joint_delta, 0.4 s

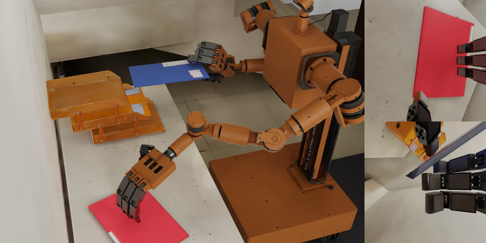R joints 72 -84 -79 -107 -30 -66 -21, 421 -313 246, 78 -57 -24, -12 25 -96, 0, tips -142 -59 122, -122 -83 114, -70 -80 92, -52 -106 78. L joints -152 -86 -41 46 26 -59 102, 803 283 80, -22 -31 -93, 24 90 -36, 115, tips -133 43 140, -208 171 110, -183 202 108, -153 224 98. Torso joints 473. Base. Head 0 42. Camera 1032 1540 1374, -23 -76 -61, -96 29 0

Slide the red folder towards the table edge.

Rt500500500i500500501m501500500r500500500 L498473491409525561489499t500500500i501499499m502497494r501499500 B500500500 E500499
